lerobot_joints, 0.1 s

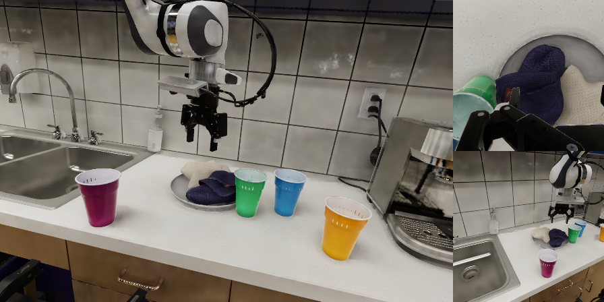R joints -7 11 -4 -126 3 139 13, 551 -97 303, 3 2 -100, 47 88 4, 87. Camera -15 -265 476, 94 16 -29, 20 -98 9
{"j1.pos": -6.7, "j2.pos": 10.9, "j3.pos": -3.8, "j4.pos": -126.1, "j5.pos": 3.3, "j6.pos": 138.9, "j7.pos": 12.8, "grip.pos": 100}

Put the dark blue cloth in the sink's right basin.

{"j1.pos": -6.5, "j2.pos": 16.1, "j3.pos": -4.7, "j4.pos": -120.3, "j5.pos": 2.2, "j6.pos": 137.1, "j7.pos": 16.4, "grip.pos": 100}
